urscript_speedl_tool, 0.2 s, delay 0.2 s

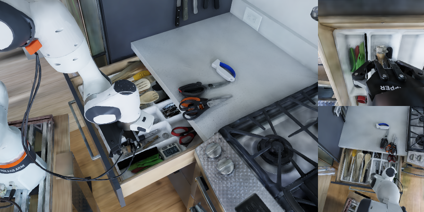R -112 914 578, -1 100 0, -48 -1 88, 27. Camera 798, 0 75 66, 100 0 0

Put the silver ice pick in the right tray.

speedl(in_tool([0.000, -0.001, -0.002, 0.00, 0.00, 0.00]), a=5)
rq_move(255)
